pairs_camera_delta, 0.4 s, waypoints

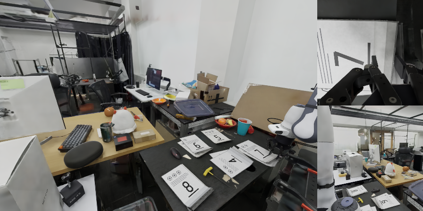R 723 313 799, -5 90 43, 44 41 -80, 35. Camera 615, 0 -93 -36

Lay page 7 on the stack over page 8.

position x=+4 y=+10 z=+7 rotation rx=+0.0 ry=+0.8 rz=-0.7 grip=-35
